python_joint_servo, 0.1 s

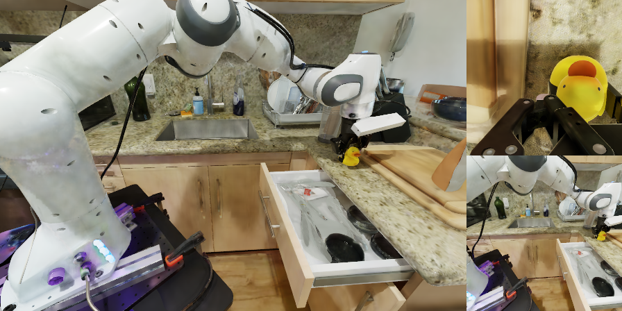R joints -1 58 -33 -68 35 129 -92, 751 -307 22, 19 -8 -98, -78 59 -20, 49. Camera 26 -439 346, 62 63 -46, 71 -70 0
arm.servo_j([-0.019, 1.015, -0.573, -1.182, 0.610, 2.250, -1.605])
arm.gripper.move(0.049)

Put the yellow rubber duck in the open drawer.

arm.servo_j([-0.018, 1.006, -0.571, -1.198, 0.618, 2.259, -1.614])
arm.gripper.move(0.009)
